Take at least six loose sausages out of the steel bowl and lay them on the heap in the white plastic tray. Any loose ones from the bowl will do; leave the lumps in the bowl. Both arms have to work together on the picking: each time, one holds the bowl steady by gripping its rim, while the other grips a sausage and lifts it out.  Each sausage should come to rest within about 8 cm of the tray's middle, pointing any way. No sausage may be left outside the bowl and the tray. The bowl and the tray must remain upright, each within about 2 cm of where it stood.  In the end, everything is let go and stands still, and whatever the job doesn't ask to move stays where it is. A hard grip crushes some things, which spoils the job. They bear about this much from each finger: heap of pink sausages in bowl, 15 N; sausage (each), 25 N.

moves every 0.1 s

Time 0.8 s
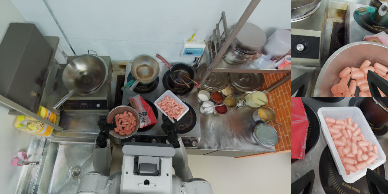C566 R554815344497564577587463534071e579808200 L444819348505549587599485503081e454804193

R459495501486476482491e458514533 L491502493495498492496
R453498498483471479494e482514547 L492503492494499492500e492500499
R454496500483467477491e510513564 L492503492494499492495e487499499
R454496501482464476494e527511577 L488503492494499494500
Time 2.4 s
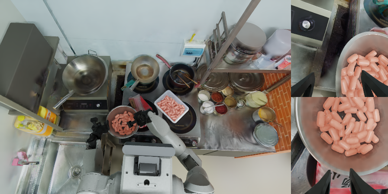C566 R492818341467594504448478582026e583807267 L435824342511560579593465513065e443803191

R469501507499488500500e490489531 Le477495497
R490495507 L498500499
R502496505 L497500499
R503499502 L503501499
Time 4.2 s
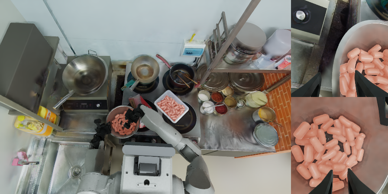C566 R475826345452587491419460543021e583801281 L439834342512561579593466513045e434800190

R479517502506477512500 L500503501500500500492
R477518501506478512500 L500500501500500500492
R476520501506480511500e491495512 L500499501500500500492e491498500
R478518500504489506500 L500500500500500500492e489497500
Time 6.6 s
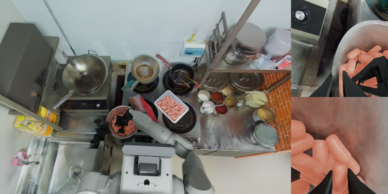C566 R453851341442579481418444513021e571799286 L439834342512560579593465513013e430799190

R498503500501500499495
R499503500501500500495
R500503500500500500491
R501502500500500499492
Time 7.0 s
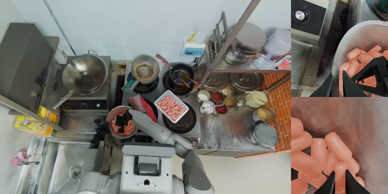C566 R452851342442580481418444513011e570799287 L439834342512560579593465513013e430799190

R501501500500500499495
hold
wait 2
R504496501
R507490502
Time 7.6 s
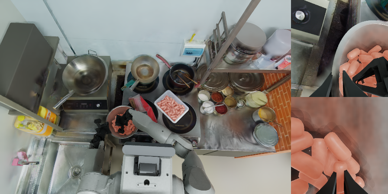C566 R453851341443580481418445513009e571799287 L439834342512560579593465513013e430799190

R517479505499502499500
R525469508499504499500
R534463510497514493500
R539464507494523488500e528498498
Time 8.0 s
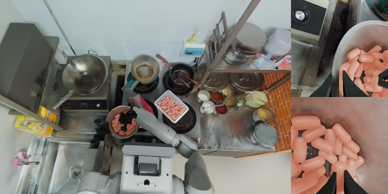C566 R462842344447583484416451522009e577798287 L439834342512560579593465513013e430799190

R534465501493527488500
R531470499493528488500
R532472497494529489500
R532471498496530490500
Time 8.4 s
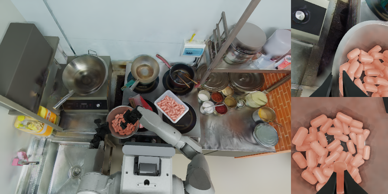C566 R477827344460592496429472565009e585798285 L439834342512560579593465513013e430799190

R532474499497524492500
R530478501499517495500e527490507
R518488501500509498500e521490508
R510495504
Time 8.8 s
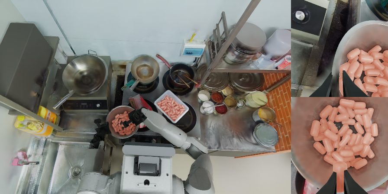C566 R486821343467594501443479579009e592796285 L439834342512560579593465513013e430799190

R502497504
R499498500
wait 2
R513499505
R528498509499502500500
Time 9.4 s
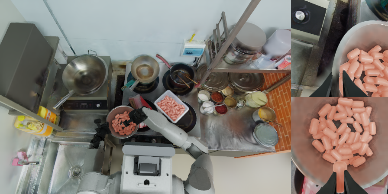C566 R488820344466594501443478579009e595795284 L439834342512560579593465513013e430799190

R551499517499505500500
R565499522498507500500e553481495
R571500521497508500500e557478494
R574499523497509499500e554477491
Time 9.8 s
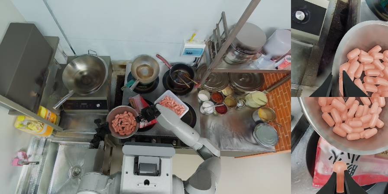C566 R511820350464593500451481585009e611790281 L439834342512560579593465513013e430799190

R574496526498510499500
R572498523497510499500
R568501518496509500500
R568503518496509500500
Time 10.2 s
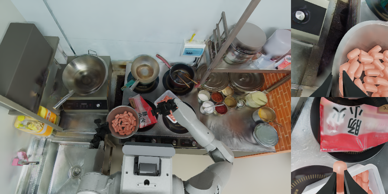C566 R537817359463593501462483591009e626783276 L439834342512560579593465513013e430799190

R569505519497508500500e536477487
R570505520497508500500e534475489
R561505518498506499500
R549506516499504499500
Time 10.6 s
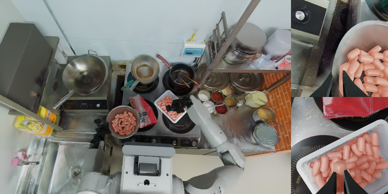C566 R563819365463593502471487595009e637776271 L439834342512560579593465513013e430799190

R524505508
R507504500
R499501498
hold
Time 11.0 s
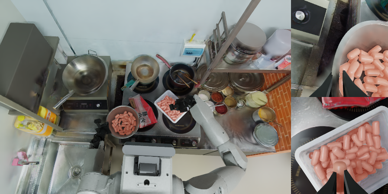C566 R567820366463593502472487595009e638775270 L439834342512560579593465513013e430799190

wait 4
R498506506503497499500
R495513512506493498500
R491523520509489497500
R489526527512487497500
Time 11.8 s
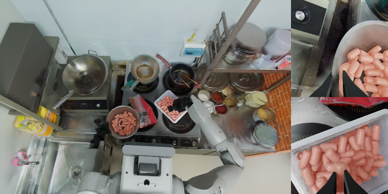C566 R564827371465594506460480589009e635777272 L439834342512560579593465513013e430799190

R489527529512487497500
R490528527511487497500
R493527521509491497500
R495525515506495498500
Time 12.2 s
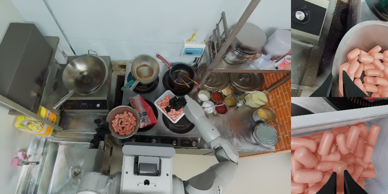C566 R561838380467594514445470578009e630780276 L439834342512560579593465513013e430799190

R498519508502497499500
R501515504
R501506504
R502501504
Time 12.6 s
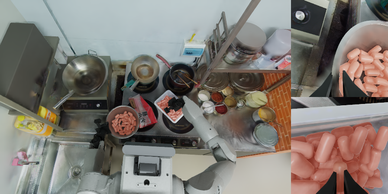C566 R560844380467594513444470577009e628781277 L439834342512560579593465513013e430799190

R501499503
R501499502
R501499502
R501499502
R501499502
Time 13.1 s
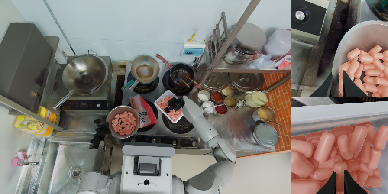C566 R560844381468594514444469577009e627781277 L439834342512560579593465513013e430799190

hold
hold
hold
hold
R500500500501500500516
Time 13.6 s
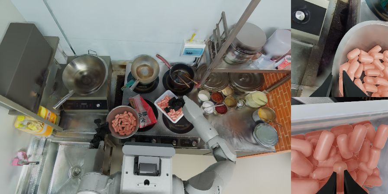C566 R560843381468594514444469577009e627781277 L439834342512560579593465513013e430799190

R500500500501500500516
R500501499500500500510
hold
hold
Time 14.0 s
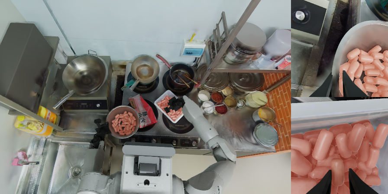C566 R560843381468594515444469576024e628781277 L439834342512560579593465513013e430799190

hold
R493488496
R487475493
R467466487
R453463484
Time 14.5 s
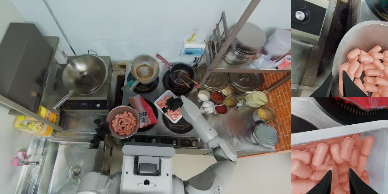C566 R555837378469594514444470577024e628781277 L439834342512560579593465513013e430799190

R441467481500496502500
R433472480500492503500
R432480479499488504500
R433483479499486505500
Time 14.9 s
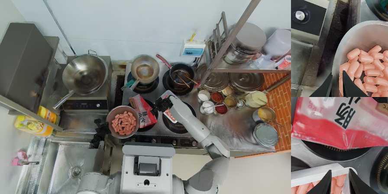C566 R529825371464593510437468571024e619784283 L439834342512560579593465513013e430799190

R433486480499485506500
R432489479499484507500
R431495478499484508500e459514511
R432499478499484508500e456514509
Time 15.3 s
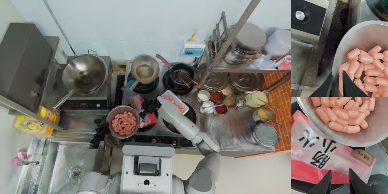C566 R502822364454589500426462555024e605788289 L439834342512560579593465513013e430799190

R432505478499485507500
R432510477499486507500
R436513480500488507500
R441514483501490506500
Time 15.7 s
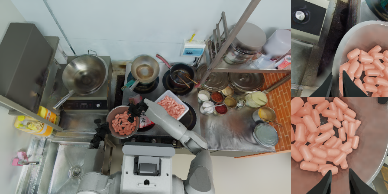C566 R477827355447584490421455541024e589793292 L439834342512560579593465513013e430799190

R453516487500494504500
R461518489500496503500
R473519493
R482519495
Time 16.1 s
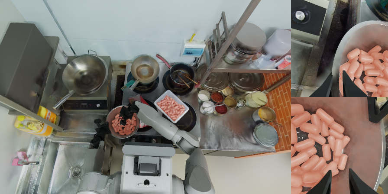C566 R463833353445582489421452537024e579795292 L439834342512560579593465513013e430799190

R489518496
R491516496
R493511497
R493507498
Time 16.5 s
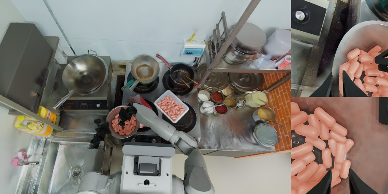C566 R460839352445583488420452537024e576796292 L439834342512560579593465513013e430799190

R496504499
R498502499
hold
hold
R495508498500499499500
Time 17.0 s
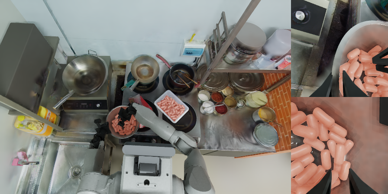C566 R460840352445583488420452537024e575796291 L439834342512560579593465513013e430799190

R490515496499498499500
R486519495
R485517496
R488515497
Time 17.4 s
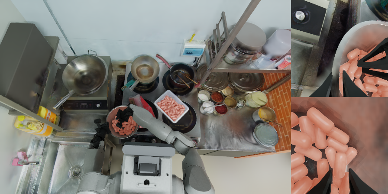C566 R455847350446583487420453536024e570796291 L439834342512560579593465513013e430799190

R490515496
R493511498
R495507499
R498502500500500500495
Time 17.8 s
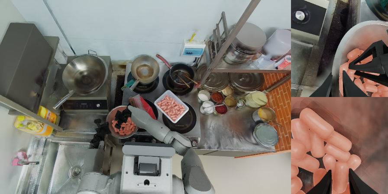C566 R452851350446583487419453536023e568797291 L439834342512560579593465513013e430799190

R499500500501500500495
R500500500501500500490
R500500500500500500491
R500500500500500500492
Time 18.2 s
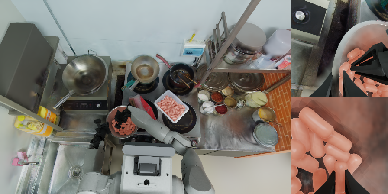C566 R452851350446583487419453536011e567797291 L439834342512560579593465513013e430799190

R500500500500500500495
hold
hold
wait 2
R504495501
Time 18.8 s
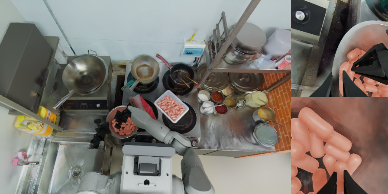C566 R452851350446583487419453536009e568797291 L439834342512560579593465513013e430799190

R506490502
R513481503
R520475505500501500500
R530468503498508496500
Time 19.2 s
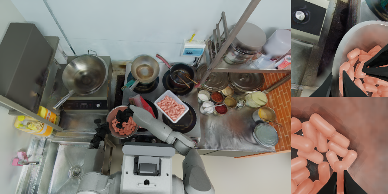C566 R457844349447584487419454537009e573797290 L439834342512560579593465513013e430799190

R538466500496515492500
R539465494495520490500
R540469490495523489500
R540471487496523489500
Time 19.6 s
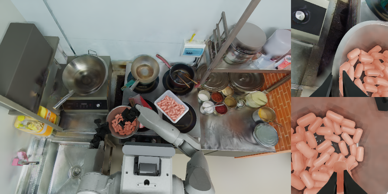C566 R470831348455589494427468560009e582797288 L439834342512560579593465513013e430799190

R540471488497523490500
R536476492498517493500
R530481495499511496500
R518491497500506498500e518493504
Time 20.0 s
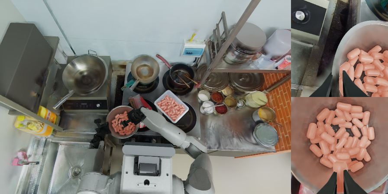C566 R484821343464593500441477578009e591796285 L439834342512560579593465513013e430799190

R508498499e511494505
R502500501
R500497503
R499497502
